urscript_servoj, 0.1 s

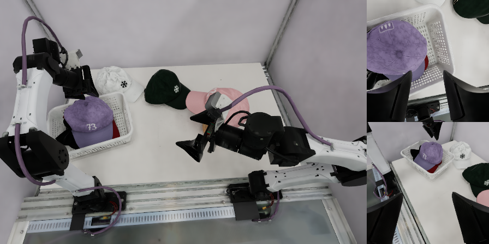R joints 84 43 58 -20 24 2, 94 -38 368, 49 87 -9, 87 -49 0, 87. L joints 8 90 98 -68 15 3, 346 318 255, 51 -20 -83, -3 -98 22, 52. Camera -190 -9 841, 55 -3 -84, -7 -100 0
servoj([1.4704, 0.7464, 1.0036, -0.3574, 0.4180, 0.0402]) # right
rq_move(0) # right
servoj([0.1434, 1.5793, 1.7042, -1.1856, 0.2663, 0.0488]) # left
rq_move(101) # left

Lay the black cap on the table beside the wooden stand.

servoj([0.2464, 1.6088, 1.7111, -1.2632, 0.3239, 0.3498]) # left
rq_move(99) # left
